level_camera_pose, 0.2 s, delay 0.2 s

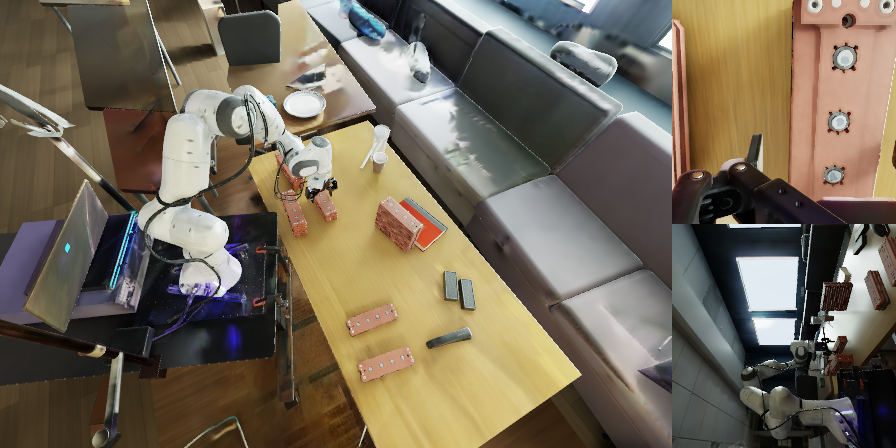R -61 1114 848, -3 100 -1, 89 3 45, 89. Camera 1173, 1 84 54, 100 -1 0
R485779462497600499589503545089

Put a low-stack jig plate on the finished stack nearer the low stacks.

R486779462500600500589500545049
